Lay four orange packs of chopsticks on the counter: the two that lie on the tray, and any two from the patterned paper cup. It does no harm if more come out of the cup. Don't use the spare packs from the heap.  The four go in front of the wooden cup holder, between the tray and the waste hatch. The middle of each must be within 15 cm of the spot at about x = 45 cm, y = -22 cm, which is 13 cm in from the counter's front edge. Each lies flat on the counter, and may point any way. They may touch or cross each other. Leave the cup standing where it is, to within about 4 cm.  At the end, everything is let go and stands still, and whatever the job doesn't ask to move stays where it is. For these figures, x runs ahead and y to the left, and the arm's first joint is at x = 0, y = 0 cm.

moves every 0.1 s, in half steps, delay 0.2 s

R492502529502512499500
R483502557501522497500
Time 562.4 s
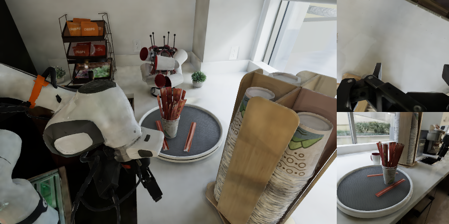C534 R486622326527596497450517585084e359517314

R484502554501522497500
R482502565502526496500
R479502569502532496500
R476500571504534495500
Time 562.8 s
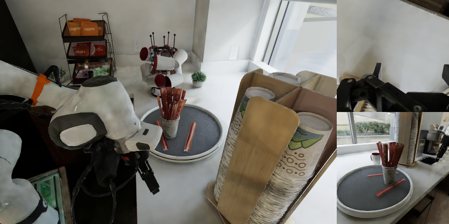C534 R484622334527596494458517589084e359517316

R474500580503536493500
R471500583504540495500
R473500578504538495500
R474500580505540497500
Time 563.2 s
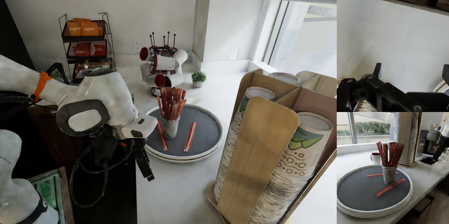C534 R481623346529595491473517595084e358516319

R474502580503540498500
R477502577503540498500
R480500583503540498492
R484500585503542498492
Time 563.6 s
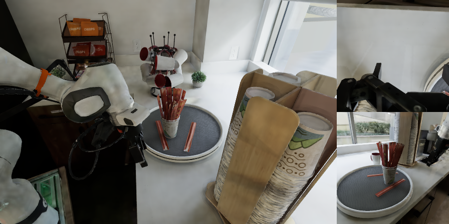C534 R477624359530595487491516598084e358516322

R488498583503540501494
R490500586503540501500
R491500588503542501500
R492502587503540501500
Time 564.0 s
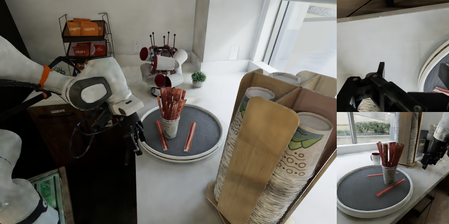C534 R473624372530594483509515599076e360516326

R493502589503542501492
R494502593504542500492
R496502589504540500495
R497502591503540501496
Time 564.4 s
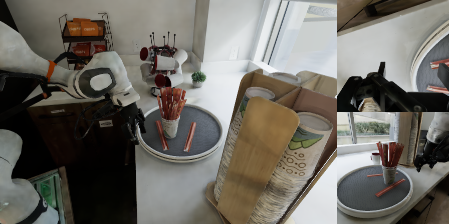C534 R470624385528594480527513595068e365515331

R500502592503542501500
R505502588500540500500
R509504591499540498500
R513506593501540497500
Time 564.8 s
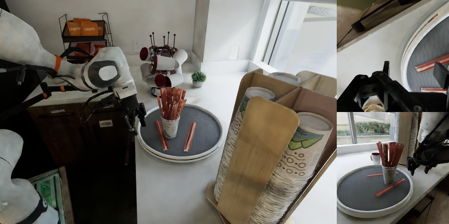C534 R467625399525594477544510589064e373515336

R515506589501538497500
R517508593502540499491
R521510595502542499491
R521510588500538500493
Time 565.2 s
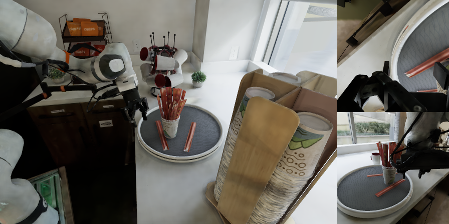C534 R467626412523594474560508580062e385516341

R524514593500540500500
R526518596501542497500
R526518588501538497500
R533524588501540497500
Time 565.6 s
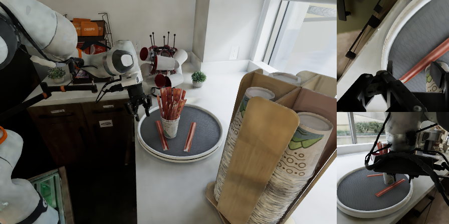C534 R469627424519594471574505567054e399520346

R542530587501542497500
R542526573499536498500
R552534569499538498500
R557538561499540498500
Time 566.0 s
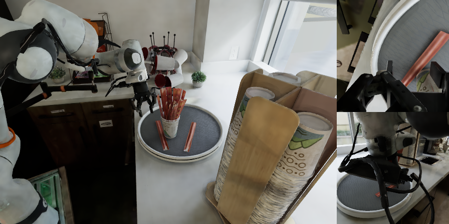C534 R472631435515594470585503553054e412527353

R557536554500538496500
R555536544500532496500
R550532532498528497500
R542524523498522497500
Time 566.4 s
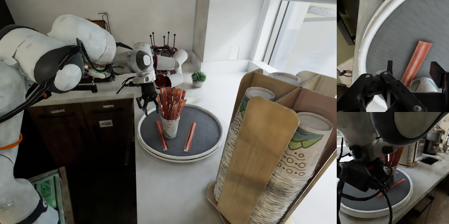C534 R478637442511594469593502537054e421535360

R538516519498518497500
R533510515498516497500
R526506512498514497500
R525506510498512497500
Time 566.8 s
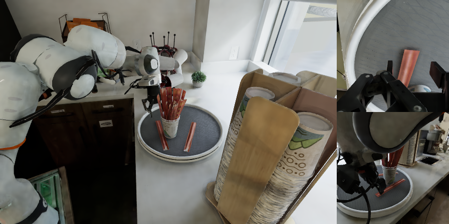C534 R483641445508595468596502529054e425541364

R522506510495512496500
R522506510495512496500
R520504509495510496500
R516502507498506497500
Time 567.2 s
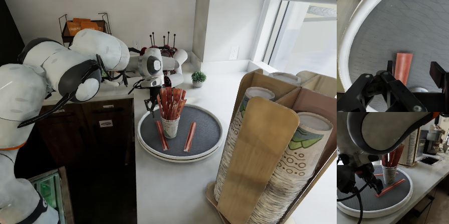C534 R486643446507595468597501524054e427544365

R514498503498504497500
R512496500
R510494501
R510494501
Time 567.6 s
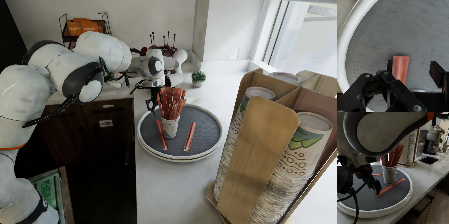C534 R486644446506595468597501523054e428545367

R508494502
R506498501
R501500502
hold
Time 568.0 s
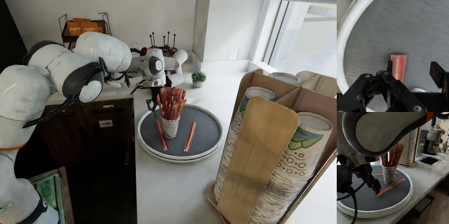C534 R488643447507594467598500522054e427545367

hold
hold
hold
hold
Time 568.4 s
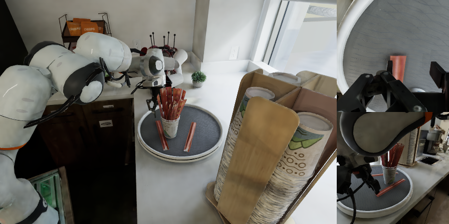C534 R488644447507594467598500521054e428546367

R498500492
R497500488
R497502483
R495502477
R493502474
R492502472
R490500469
R489498467
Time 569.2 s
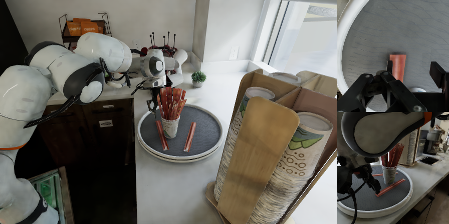C534 R488644445507594466598500521054e428546367

R490496469
R488496470
R488498470
R487498471
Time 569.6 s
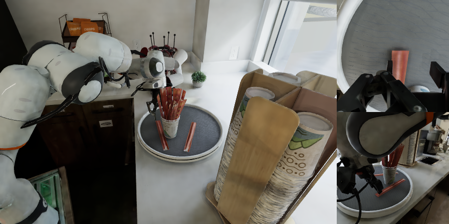C534 R488645443507593465598501521054e427545366

R486500469
R486500469
R484500470e477464479
R485504472e477466481
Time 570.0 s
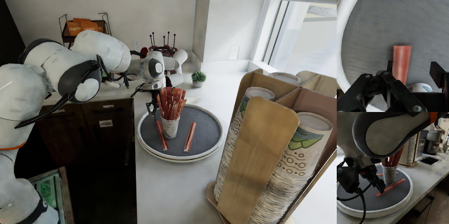C534 R488645440507593465598500521054e427543364

R483506473
R481506477
R480510482505498504500
R480512487505498504500
